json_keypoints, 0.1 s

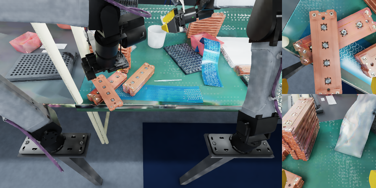R 480 -78 215, 15 91 -38, 98 -18 -4, 80. L 201 154 164, 39 22 -89, 50 -87 0, 81. Camera -178 43 498, 64 -3 -77, -1 -100 3
{"right": {"points": [461.9, -187.3, 260.3, 431.1, -68.7, 217.0, 529.6, -87.0, 212.6]}, "left": {"points": [154.3, 126.8, 271.4, 226.2, 109.7, 164.2, 175.8, 197.5, 164.2]}}

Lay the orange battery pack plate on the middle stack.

{"right": {"points": [460.9, -215.1, 262.7, 425.0, -93.6, 233.9, 524.0, -105.9, 231.6]}, "left": {"points": [159.7, 126.7, 267.9, 235.6, 118.6, 162.4, 180.6, 203.3, 164.7]}}
